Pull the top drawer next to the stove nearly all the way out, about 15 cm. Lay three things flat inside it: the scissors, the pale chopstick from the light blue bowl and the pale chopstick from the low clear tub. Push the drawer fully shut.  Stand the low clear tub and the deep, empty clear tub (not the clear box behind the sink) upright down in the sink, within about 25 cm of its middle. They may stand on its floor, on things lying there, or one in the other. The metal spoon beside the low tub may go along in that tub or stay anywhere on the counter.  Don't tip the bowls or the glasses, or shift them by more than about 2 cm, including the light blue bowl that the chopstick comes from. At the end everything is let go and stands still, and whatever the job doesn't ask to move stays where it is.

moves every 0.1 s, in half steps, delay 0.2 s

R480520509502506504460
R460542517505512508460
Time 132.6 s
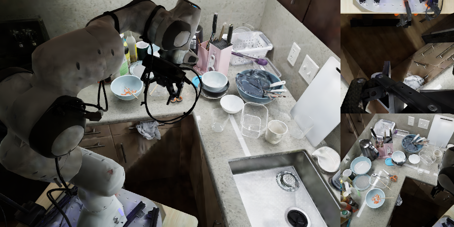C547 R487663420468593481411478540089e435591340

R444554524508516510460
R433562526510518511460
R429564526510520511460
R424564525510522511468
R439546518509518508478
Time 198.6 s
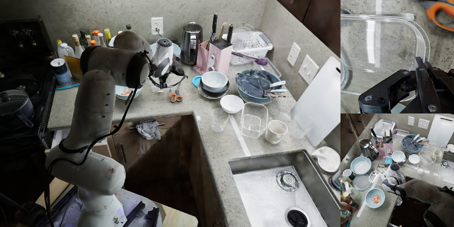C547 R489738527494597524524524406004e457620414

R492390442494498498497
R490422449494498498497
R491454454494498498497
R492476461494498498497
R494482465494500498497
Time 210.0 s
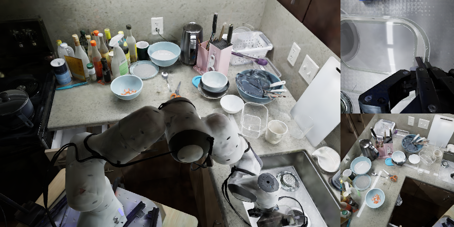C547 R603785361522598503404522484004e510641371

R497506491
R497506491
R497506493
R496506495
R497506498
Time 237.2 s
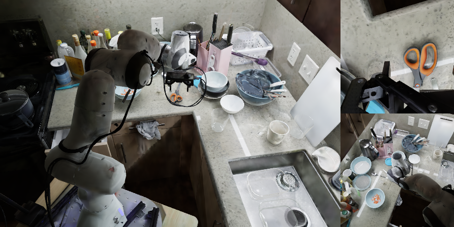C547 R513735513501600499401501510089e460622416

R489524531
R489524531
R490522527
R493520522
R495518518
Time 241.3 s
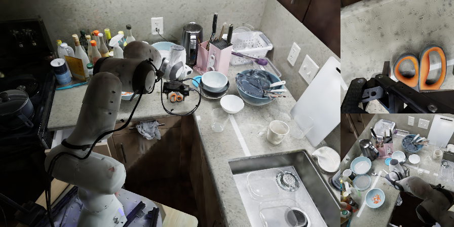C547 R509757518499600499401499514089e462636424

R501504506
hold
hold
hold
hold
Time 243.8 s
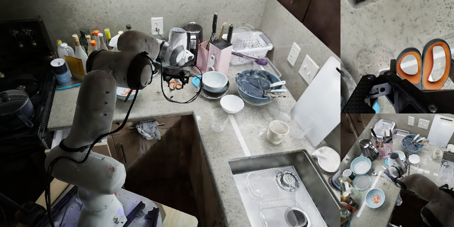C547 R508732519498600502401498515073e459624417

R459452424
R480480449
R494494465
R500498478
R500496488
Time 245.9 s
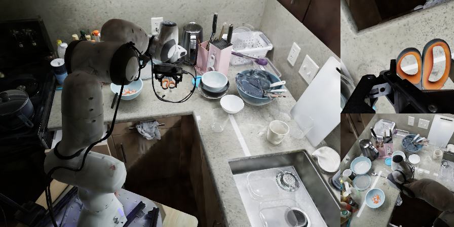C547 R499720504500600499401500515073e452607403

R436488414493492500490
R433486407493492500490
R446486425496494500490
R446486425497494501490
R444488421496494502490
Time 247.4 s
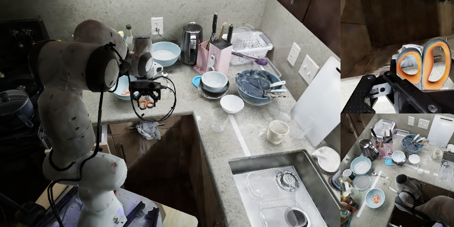C547 R472721468501599485400501500073e442594380

R446488429494494501490
R443488426493494500490
R436490418493494500490
R446490432493494500490
R441492433493494500490
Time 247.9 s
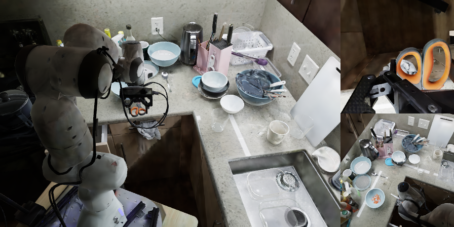C547 R463722457501598481400500496073e440591371

R436492433492494502490
R428496427490494501490
R441494441492496502490
R434496443493498503490
R427498444492498505490
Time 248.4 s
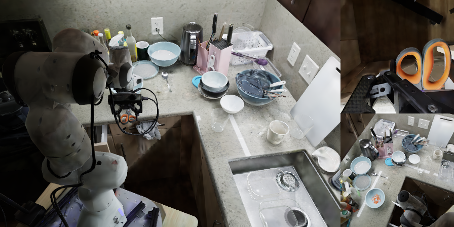C547 R451723447502597477400500491073e437590364

R415500440491500503490
R429498452492500505490
R424500456492500505490
R420502458491502506490
R409506456490502508490
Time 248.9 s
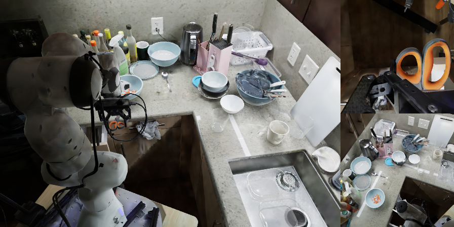C547 R440725439503596473401500488073e436590360

R424502463491502506490
R423504465491502506490
R417506466490502505490
R408510462488502507490
R424510470490502505490
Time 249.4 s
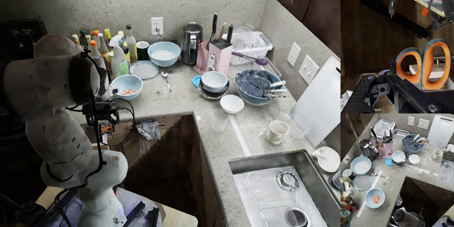C547 R426727433501595469401497488073e434590359

R422512469490502505490
R418516469487502506490
R407518467487502506490
R424514475490502505490
R419520481490502505490
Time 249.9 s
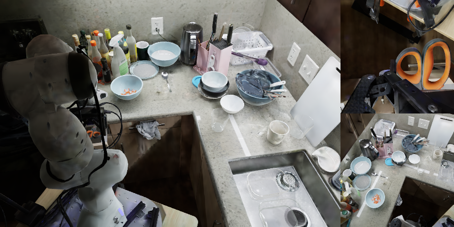C547 R412730428500594465401495487073e433590361

R415526488490502508490
R405534489488504507490
R423530494491504506490
R428544501490504508490
R430556510490506508490
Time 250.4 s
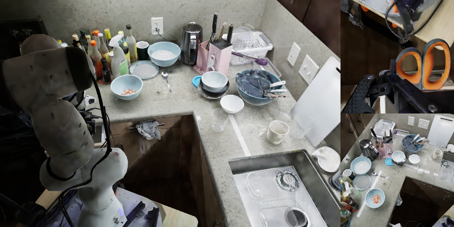C547 R398735423498592461401492486073e429591368

R425568514489506510490
R438556512490506508490
R437560521490506508490
R436564530493506507490
R430570538493506507490
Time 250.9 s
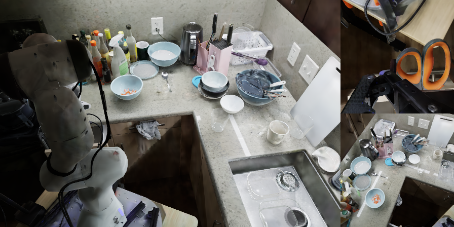C547 R389744424495591458401489487073e426594379

R441554529493506507490
R442550541494506506490
R443546556497506505490
R442542568498506506490
R446546577504504505490
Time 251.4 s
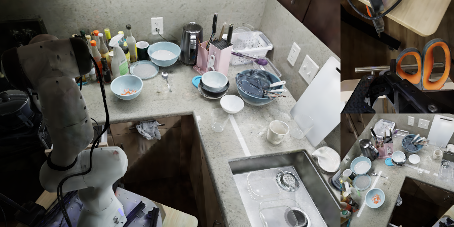C547 R381754431492590457402486489073e421601394

R452550583508502505490
R461544572509502504490
R470548573517502504490
R476552578524502503490
R484542559521500501490
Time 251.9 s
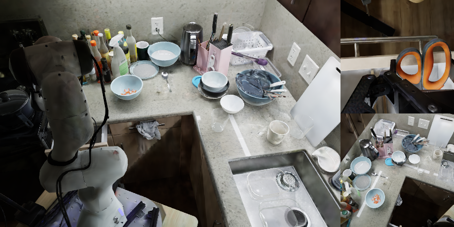C547 R374761443489592462402483489073e418608403

R488554545524498499490
R490566534531498496490
R492578523533498493490
R496580509531498492490
R499566502522498492490
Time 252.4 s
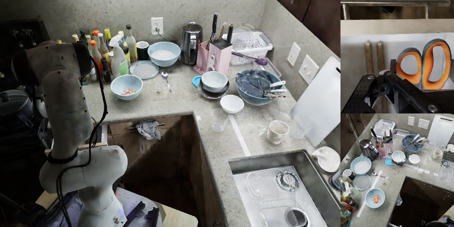C547 R371771454488597480402485486073e415613408

R502554501517500492490
R504544505512500493490
R506536506512502493490
R506532506509502494490
R504524505506502494490
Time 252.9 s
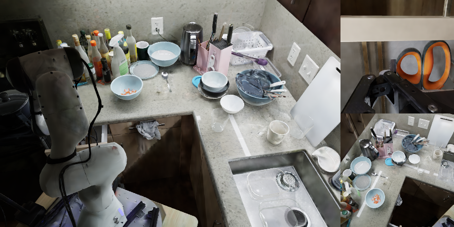C547 R370782454492599493402491483073e407620411

R502522504
R501520506
R502522508
R502524508
R502522508
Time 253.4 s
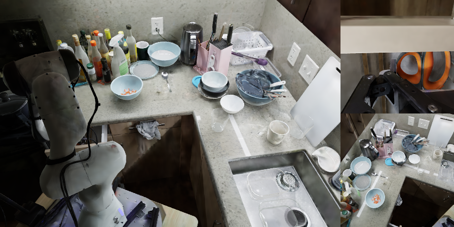C547 R371786454495600496402494483073e403623412

R502518508
R499512509
R499508509
R499506509
R500504507
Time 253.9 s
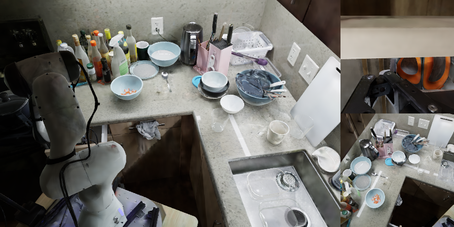C547 R371788454495600496402494483073e402624413

R501504506
R501504503
hold
hold
hold
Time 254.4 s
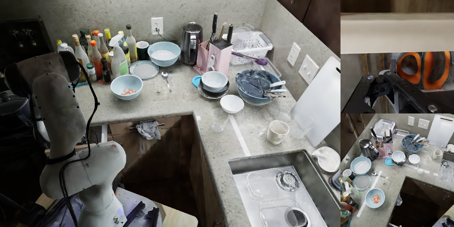C547 R371789455495600497401495484073e402625413

hold
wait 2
R503498499500500500514
R501498498500500500514
R501498498500500500514
R501498498500500500508
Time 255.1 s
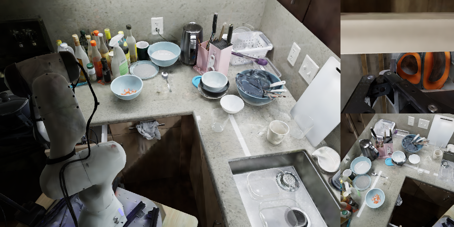C547 R371789455495600497401495484076e402625413

hold
hold
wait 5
R503458499501500503500
R503416499
R507372497501500506500
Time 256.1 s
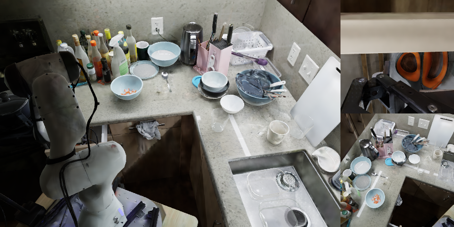C547 R371789455495600497401495484087e402624412

R510340495500500507500
R524336466499500513460
R537344438497500519460
R550392411496498521460
R559436397496496521460
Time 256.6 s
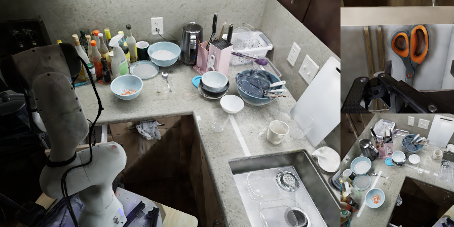C547 R370769456490600499402490485079e410611404

R561470394497494519460
R547488423500494514460
R544496431500494514460
R542498432501496517466
R543500425501496520475
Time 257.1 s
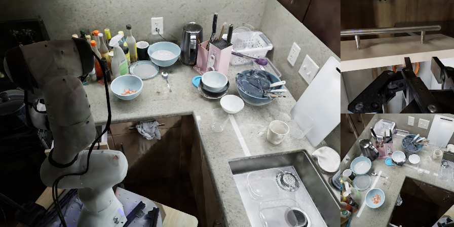C547 R377759439478597495404477486030e424600393

R537500446503496514485
R533526459503496514495e567528555
R524554470503496518500e624584622
R519578470500498522500
R507568478497498519500e704660660
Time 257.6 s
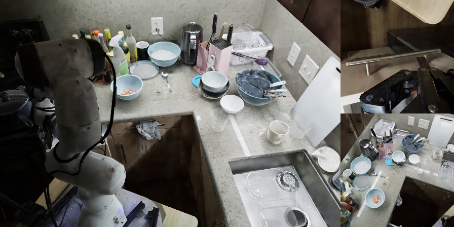C547 R384760427469595494406468485000e434601395

R494578491495500526500e730708650
R485588505496502528500
R482598510498502529500
R482576510499502523500
R478556538509502520500
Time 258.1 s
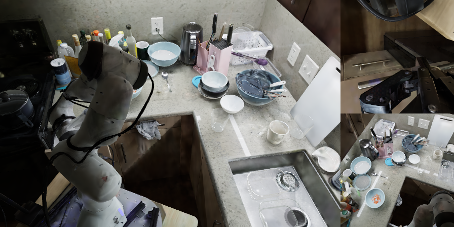C547 R389774423460591493410459484000e462624415

R475534572520500517500e573608509
R478520586524500515500e554580501
R483512594526500515500
R485508602527502513500
R486504607528504511500
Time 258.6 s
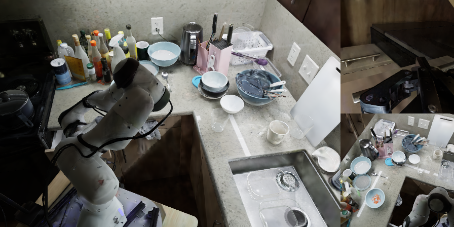C547 R386781429450587498415451480000e477645420

R484504621528504511500
R484504625530504512500e531564496
R485502619528502511500
R484502621528502511500
R487502617527504510500
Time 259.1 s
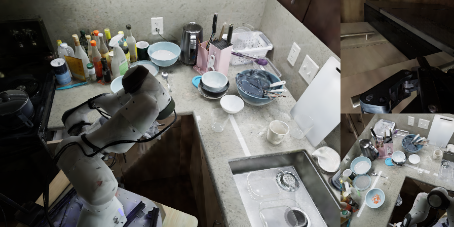C547 R383782443444583509419449472000e482653420

R486502610524504511500
R490500589521504509500
R492500578519502507500
R495500571517500506500e511538498
R496500569517500506500
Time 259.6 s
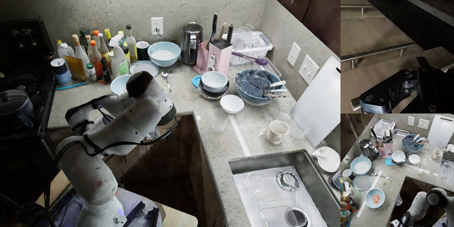C547 R380782458440578519421448466000e484660420

R497498564516500505500
R498498558514502504500
R499498554514502504500
R500498552512500503500
R501498550512500503500e507520497
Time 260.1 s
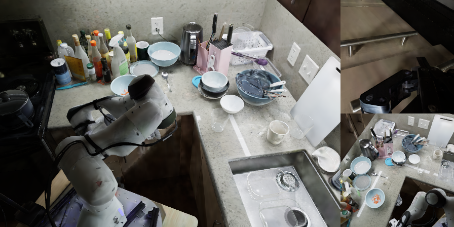C547 R379783465439575523423448463000e485664420

R501498550512500503500
R501496546511500505500
R503496540508502503500
R503496535508502503500
R504496531506502502500
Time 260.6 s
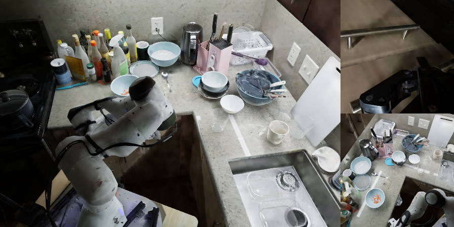C547 R378783468438574526424449461000e485666420

R505496529506502502500
R505496529506502502500
R504496527506502502500
R505496522
R504494517
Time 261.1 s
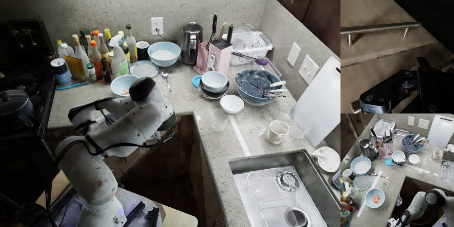C547 R378783470437573526424449460000e485667420

R504494517
R504492517
R504492517
R502492516
R502492516
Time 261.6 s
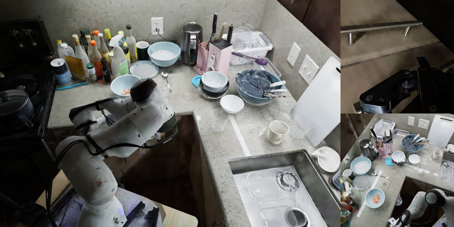C547 R378783470437573527424449460000e486668419

R502492516
R502492516
R502492516
R502492516
R513480491
R523468465
R529460452
R541440422498502496540
R548426395493502493540
R557406396483506482540
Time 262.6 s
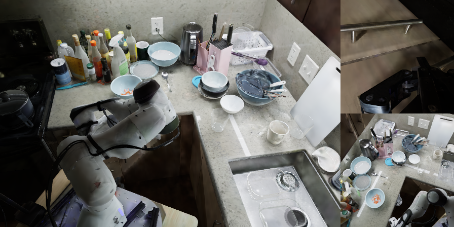C547 R381781469437572529423449460002e489666417

R565396402471508472532
R570390417463512462523e368182461
R574388429458514454513e295138430
R587394435456514446500e222124378
R620396451459516434500e151138314
